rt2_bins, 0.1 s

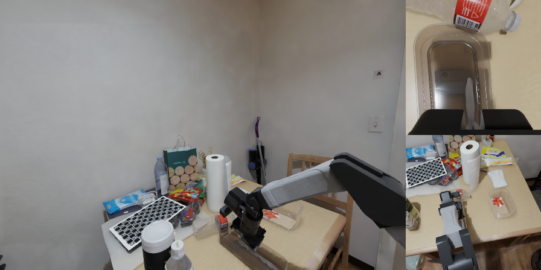R 470 15 27, 38 -26 -89, -7 -96 25, 0. Camera 164 455 525, 79 -60 -14, -61 -79 -4

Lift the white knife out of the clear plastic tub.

0 129 128 132 129 125 128 255
